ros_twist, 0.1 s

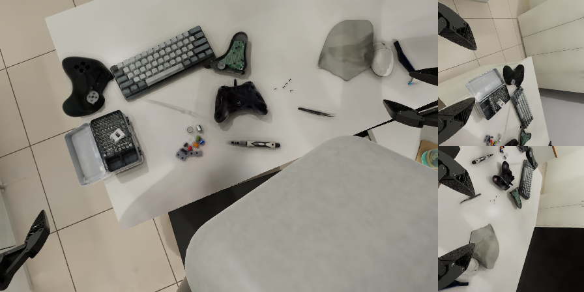R 273 -417 185, 72 37 -59, 44 -90 -3, 92. L 269 453 195, 76 -28 -59, -36 -93 -1, 92. Camera 165 45 833, 15 -5 -99, -31 -95 0

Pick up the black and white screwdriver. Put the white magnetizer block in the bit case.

right_twist: {linear: {x: 0.069, y: 0.179, z: -0.123}, angular: {x: -0.09, y: 0.18, z: 0.42}}
right_gripper: {position: 0.092}
left_twist: {linear: {x: 0.000, y: 0.000, z: 0.000}, angular: {x: 0.00, y: 0.00, z: 0.00}}
left_gripper: {position: 0.092}
